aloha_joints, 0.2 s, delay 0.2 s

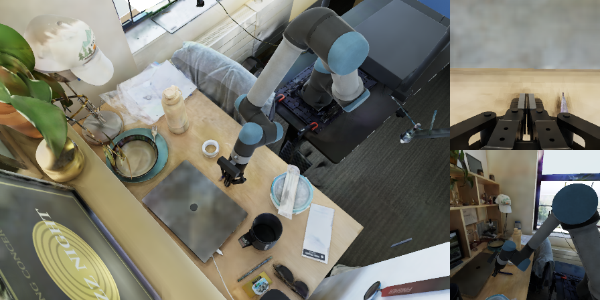R joints -190 -60 119 -173 -84 -14, 624 53 26, 42 4 -91, 10 -100 1, 1. Camera 935 387 1208, -30 -34 -89, -75 67 0
[-3.316, -1.049, 2.078, -3.021, -1.461, -0.250, 0.01]

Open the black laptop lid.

[-3.308, -1.023, 2.031, -3.001, -1.465, -0.242, 0.00]
